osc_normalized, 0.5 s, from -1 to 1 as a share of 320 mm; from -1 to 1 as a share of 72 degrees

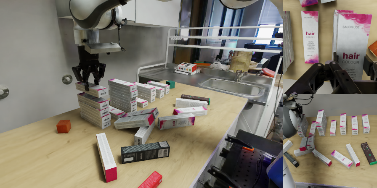R 685 255 166, 0 1 -100, -6 100 1, 44. Camera 135 569 365, 62 -70 -35, -75 -66 2

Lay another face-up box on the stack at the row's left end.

[0.000, 0.000, 0.001, 0.000, 0.000, 0.000, 0.88]
